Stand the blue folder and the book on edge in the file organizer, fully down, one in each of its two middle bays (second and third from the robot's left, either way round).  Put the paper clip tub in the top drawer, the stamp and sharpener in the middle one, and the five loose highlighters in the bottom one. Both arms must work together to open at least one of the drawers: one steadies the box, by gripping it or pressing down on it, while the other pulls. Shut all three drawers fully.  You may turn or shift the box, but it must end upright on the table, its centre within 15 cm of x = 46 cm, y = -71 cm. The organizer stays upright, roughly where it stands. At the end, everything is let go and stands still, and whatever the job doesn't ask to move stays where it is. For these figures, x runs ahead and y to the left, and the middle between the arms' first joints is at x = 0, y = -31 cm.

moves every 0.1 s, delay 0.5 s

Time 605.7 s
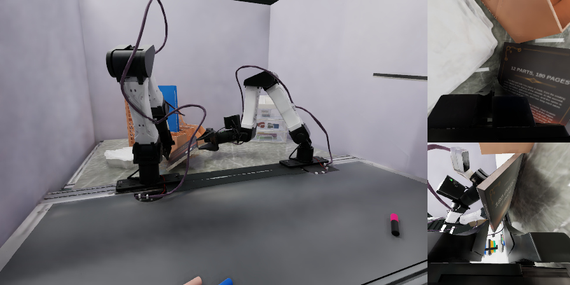C513 R482555476404513474513599502042 L450570474499583555595484528000

R487489503510502478505 L503502498503504488500
R489496503508502481500 L505502498503504488500
R491501503506502485500 L506502498503504488500
R493505503505502489500 L507502498502504490500
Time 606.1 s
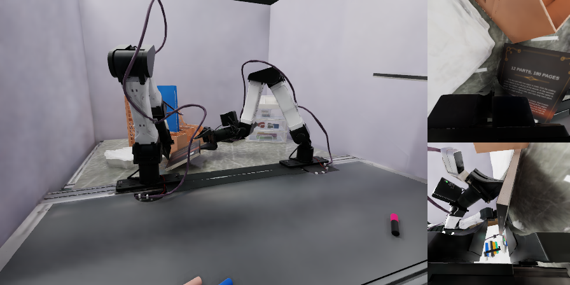C513 R479554474406522475522597500045 L450570474504583556595479524000

R492505503504502492500 L507502498501505493500
R488502503504502494500 L507502498501504495500
R485501503504502496500 L506502497500504496500
R484502503504502496500 L505503497500504496500
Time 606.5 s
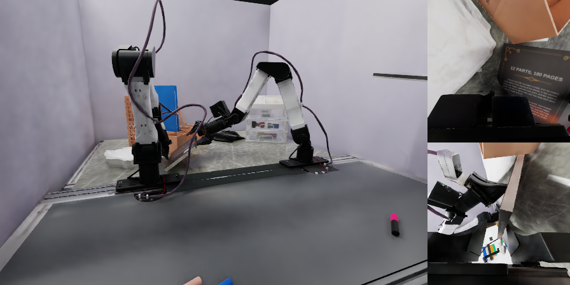C513 R473551474411539477538592507050 L449570474510581558592470525000

R484501503504501497500 L505503497499503496500
R484500504504501497500 L503504496499502498500
R486498504504501498500 L502504495
R487497504504501499500 L501504495
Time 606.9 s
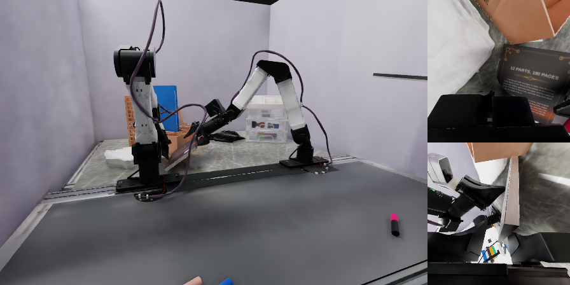C513 R471553474415548478548588508050 L450570475514579559591466523000

R488496503504501500500 L501504495
R487496503504501500500 L500504494
R486496502504500500500 L500504494497500500500
R487496500503500501500 L501504494497500500500
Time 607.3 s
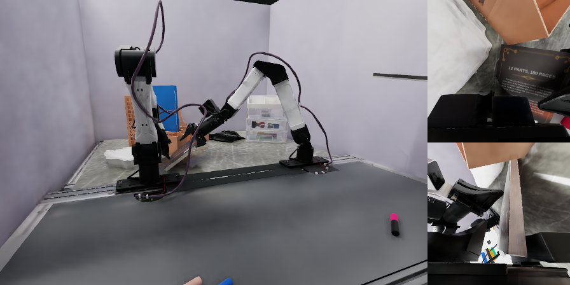C513 R467556473418554479553584509050 L451570475518577561590463521000

R490495498502499502500 L501505494497500500500
R493494497502499503500 L502505493496500500500
R494493496501498503500 L501505493496500500500
R494493496501498503500 L502505493496500500500
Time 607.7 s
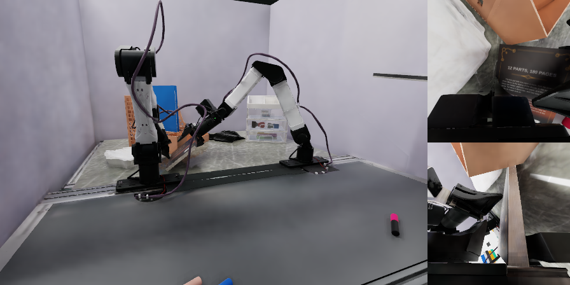C513 R465556474420557481556582509050 L451569475518577561591463520000

R494493496501498503500 L502505493496500500500
R494493496501498503500 L501505494496500500500
R494493497501498503500 L501504494497499500500
R494493497501498504500 L501504494497500500500
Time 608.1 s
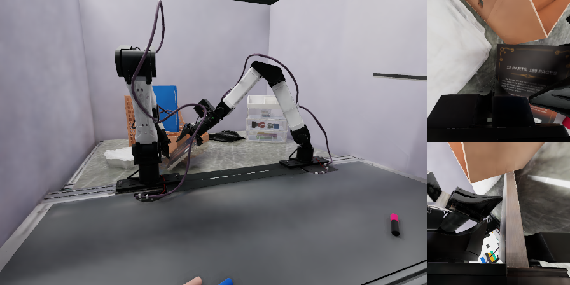C513 R464557475421559483558581510050 L451569476518577561591463520000

R495494496501498504500 L501505494496500500500
R495494496501499504500 L501504494497500500500
R495494497501499504500 L501504494497500500500
R501502499501502505482 L501504494497500499500
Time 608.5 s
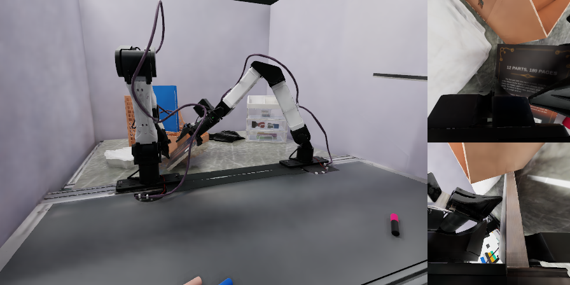C513 R464557475421559482558581510050 L451569476518577561591463519000

R507509502501505506482 L501504494497500498500
R508511502501505501471 L501504493497500497500
R506506501500504497483 L501504493497500496500
R505502501500503495477 L501505493497500496500
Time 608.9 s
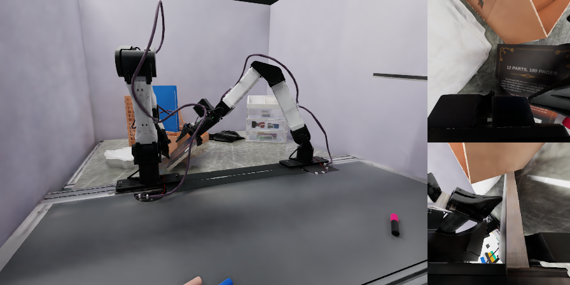C513 R464557475421559483558580510050 L451569476518577561591463519000

R505500501499502495486 L501505493497500497500
R503498501499501497485 L494501492497500498500
R503497501500501498489 L487497491497500499500
R505490500500501498489 L483486490496500501500
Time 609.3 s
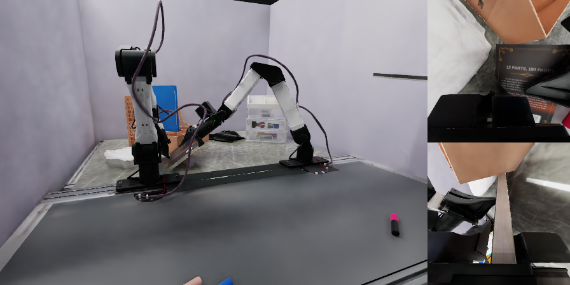C513 R465560476421559486558581511025 L450569476519576562590462519000

R508483501500501498489 L478474492497499505500
R513468502 L477455500500500510500
R519454501 L476440505502500513500
R524437501502501500490 L473435502504499516514
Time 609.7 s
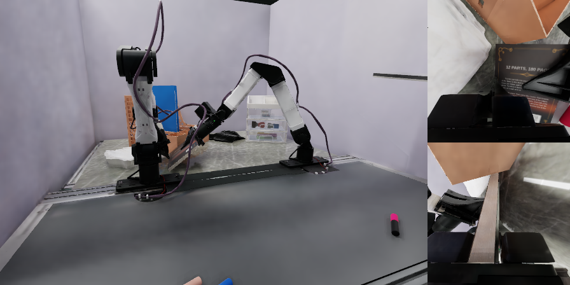C513 R466562475423562487561578510012 L450569475522576561589459519000

R525424503504501502490 L468437495503497518507
R528420509510501505490 L458438487509493521524
R532422515514502506490 L449436483514491523515
R537428520519502506490 L443432482520490524535
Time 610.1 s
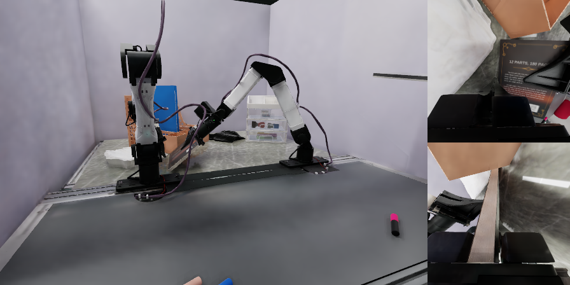C513 R467561474425564486564577509012 L447564471522579557589460520000

R541432523522502505490 L441427484524491525522
R541436529524503505490 L444424487526494525536
R540437532525503506490 L448423488527496526522
R534442536527503506490 L451421489528498526536
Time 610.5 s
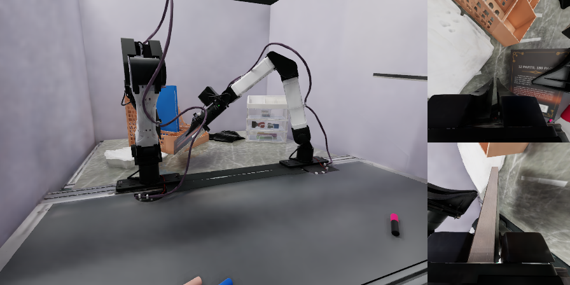C513 R473544473425564488563576513012 L441546471513576564593469518016

R530448538528503507490 L453418490529499527522
R522456544529503507490 L467434496523501523516
R517462548531503507490 L482449502516503519500
R509468554533503508490 L494466505509505515500
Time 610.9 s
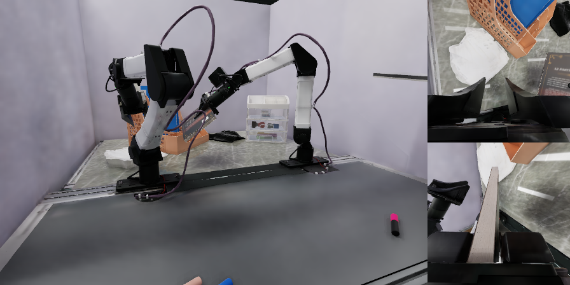C513 R482525476421562498559576528012 L423528466490560579595482525057

R503469558535503510490 L496473504505502512500
R495469563537502513490 L494476502504500511500
R490471566538502515490 L492477500503498511500
R486478568539502514490 L492480500502498509500
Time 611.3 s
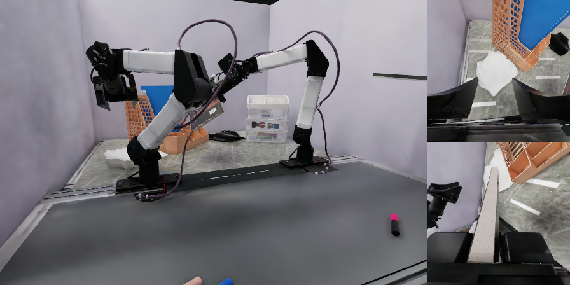C513 R489514485418556512555570546012 L411512461476538589595491529086

R485488568538503512490 L494487500501498507500
R485492568538503511490 L496494499500498503500
R487488569538503512490 L497501499
R488481569540502513490 L498503498
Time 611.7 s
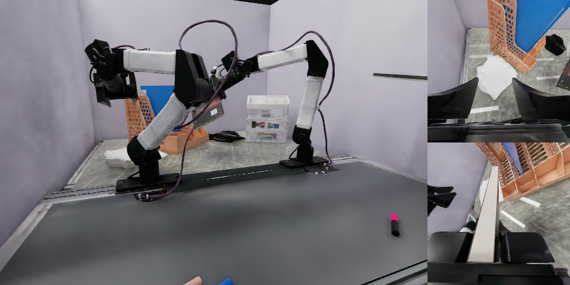C513 R489509498415547525551558564012 L411509463479534592597494525086

R488475567541502515490 L498503499
R489473562540501515490 L499502499
R490472557539500514490 L499502499
R496469540530500512490
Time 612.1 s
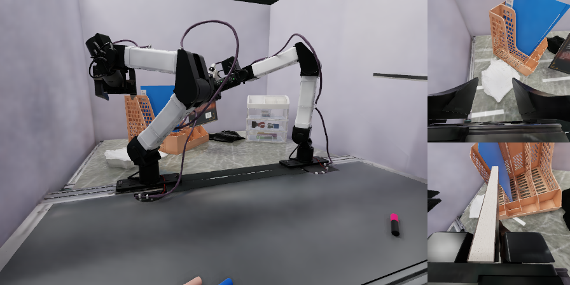C513 R483510515412531536547539579012 L410504463477529593597500524086

R501463526523500511490
R504455513517500512490
R504452509514500512490
R505458508511501511490
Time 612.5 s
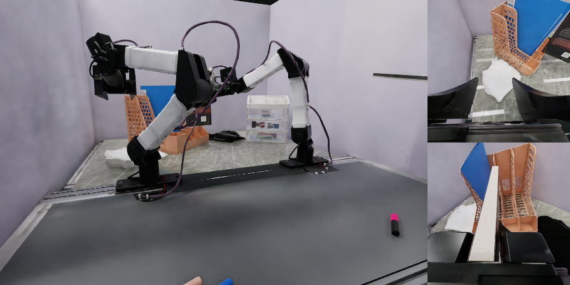C513 R478512534411513544546517587012 L409504463475530592597501526086

R506463508509501509490
R507467508508502508490
R506473506506502506490 L501502500
R505479503504501505490
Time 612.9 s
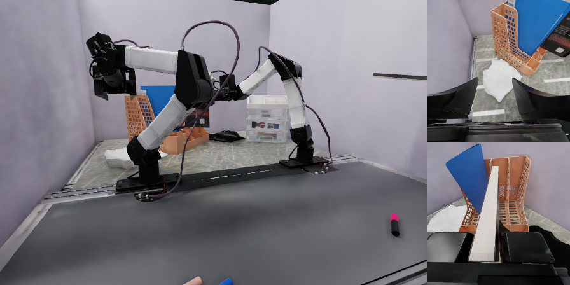C513 R476514540410506543544505590012 L409504462475530592597501526086

R503485499502500503490
R502489498
R502493498
R501498499
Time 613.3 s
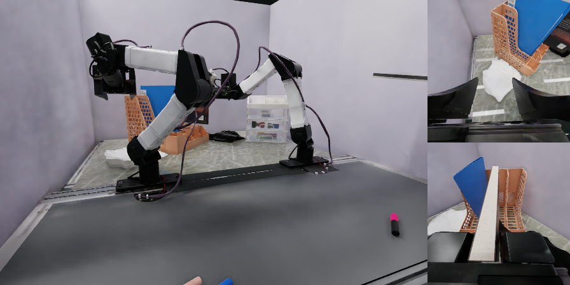C513 R476509542410498544544502590012 L409504462475530592597501526086

R500502499
R499505500
R500505500
R500505500
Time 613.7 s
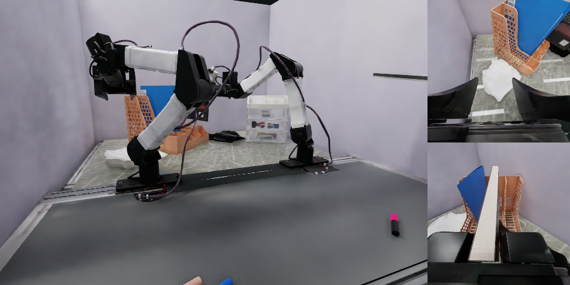C513 R477504542410494544544501590012 L409504462475530592597501526086

R500505500
R500505500
R500505500
R500505500
R500505500
R500505500
R500505500
R500504500
R500503500
R500503500
R483505508499500499490
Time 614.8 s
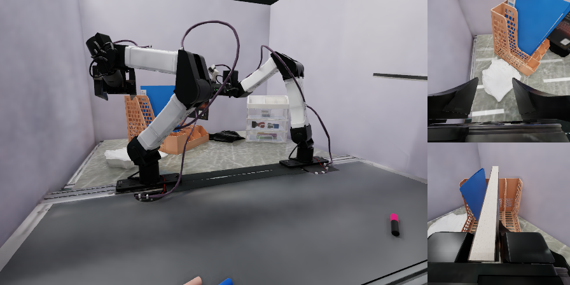C513 R477503542410493544544500590012 L409504462475530592597501526086

R467507517498500497490
R452509524498500496490
R446519528497501494490
R444530523495500492490
R444535522494501491490
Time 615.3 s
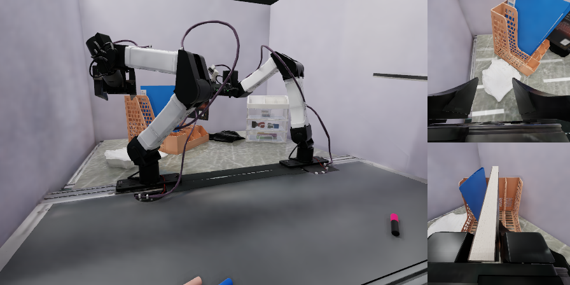C513 R477504542410494544544501590012 L409504462475530592597501526086

R446534523495501491490
R448532524495502491490
R460539520495502492490
R470548516495502493490
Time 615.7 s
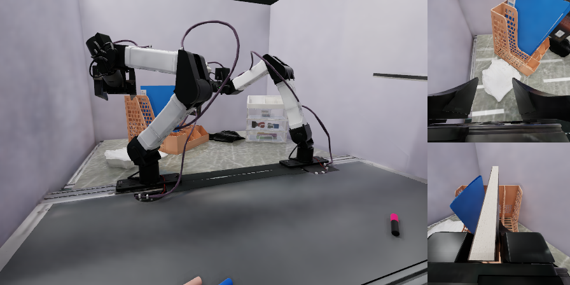C513 R465499550410492543543500590012 L409504462475530592597501526086

R484562509495502493490
R490569507495502495490
R494569506495502497490
R497568506496502500490
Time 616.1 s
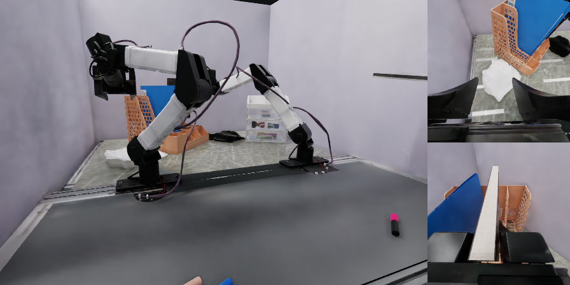C513 R449503557409496542542501591012 L409504462475530592597501526086

R497563506496502501490
R497557504497501502490
R498546504498501502490
R500536504
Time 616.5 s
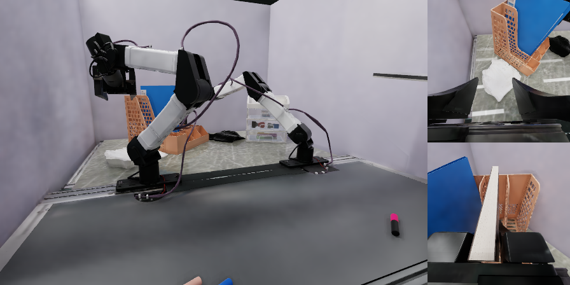C513 R445515560409503542542503591012 L409504462475530592597501526086

R501529504
R501529503499501501490
R501528502
R500529501
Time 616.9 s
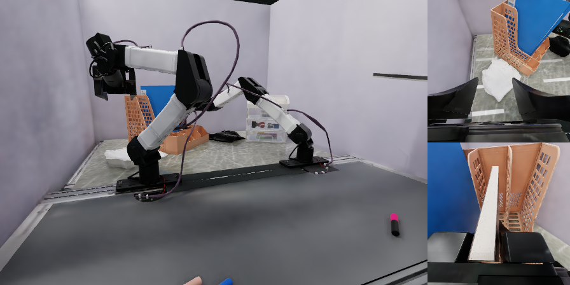C513 R444530561410505542543506590012 L409504462475530592597501526086

R500529500497501499490
R500528500497501499490
R500527500
R501526500
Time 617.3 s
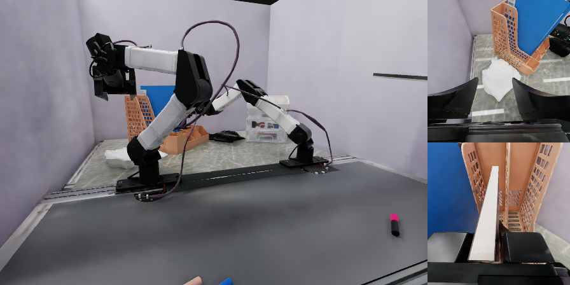C513 R444533562410502543543506590012 L409504462475530592597500526086

R501525500498501498490
R501519500
R500507500
R500505500
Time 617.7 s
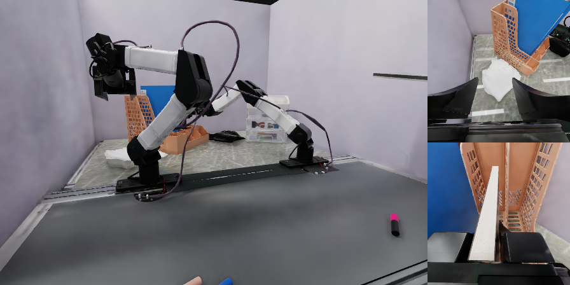C513 R444533562410501543543507590012 L409504462475530592597500526086

R500505500
R500505500
R500505500
R501505500
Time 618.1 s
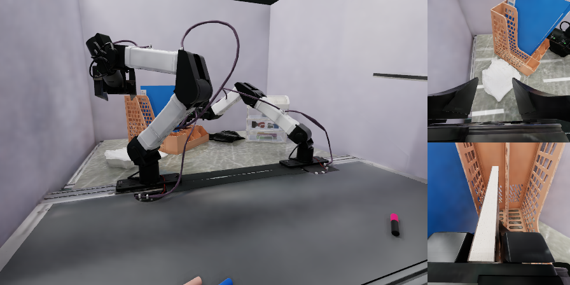C513 R444538562410502543543507590012 L409504462475530592597500526086

R501505500
R501505500
R500505500
R500505500
R500505500
R501505500
R501505500
R501505500
R501505500
R501505500
R501504500
R501505500499500499514
R501504500499501499508
R501504500499500499523
R499501499499499499514
R499499499500499500513
R498498498
R507497493
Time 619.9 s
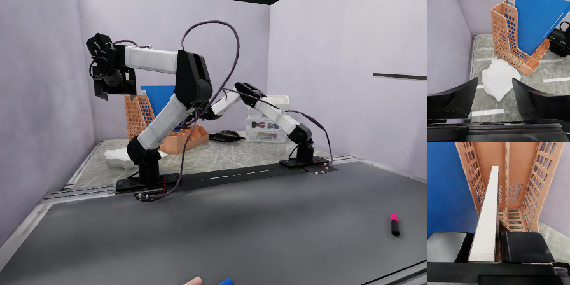C513 R444539562410502543543507590017 L409504462475530592597500526086

R518495489
R534491481
R544466477503498504500
R552461476503499504500
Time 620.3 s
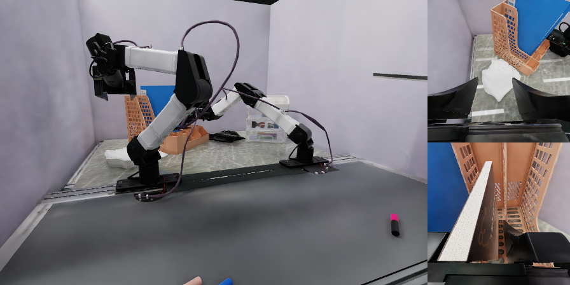C513 R444540562411504545545508589036 L409504462475530592597500526086

R554455478504499505500
R551445479506499507500
R548437478506498508500
R545430477507498509500
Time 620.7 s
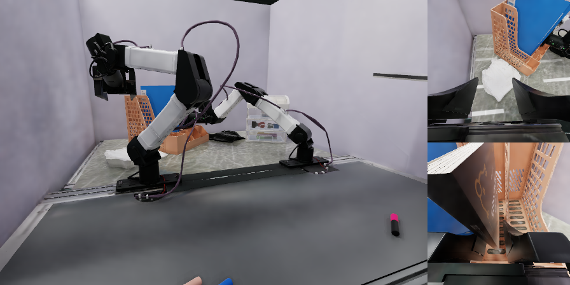C513 R450547558411508544545508589036 L409504462475530592597500526086

R544428476508497509500
R529439483507497509500
R514454489507497508500
R503470495505497506500
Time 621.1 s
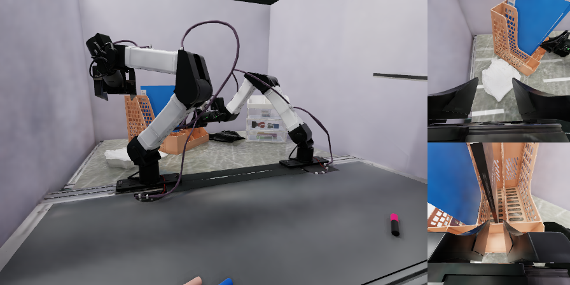C513 R468545551412514545547510588036 L409504462475530592597500526086

R501483496503497504500
R500483496503497504500
R500483496503498504500
R501483497503498504500
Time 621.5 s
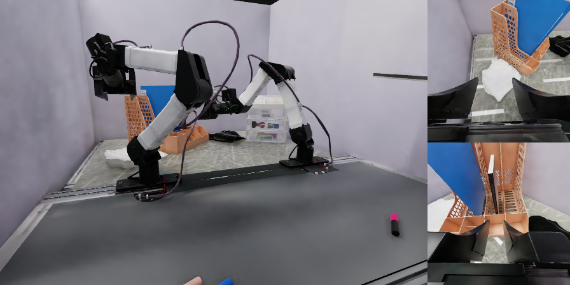C513 R480531545412509546547509588036 L409504462475530592597500526086

R501484498503499503500
R501484499503499503500
R501487500502500502500
R500494501
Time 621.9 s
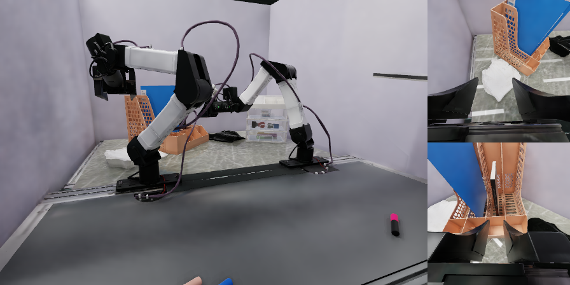C513 R481530544411507545545509589036 L409504462475530592597500526086

hold
R500503501
R500503501
R500503501
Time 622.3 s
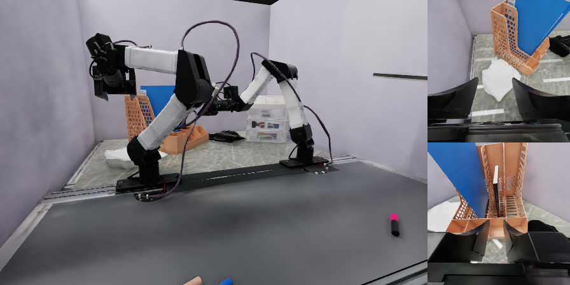C513 R481526544410504544544508590036 L409504462475530592597500526086

R500503501
R500503501
R500503501
R500503501
R500503501
R500503501
R500502501
R499502501
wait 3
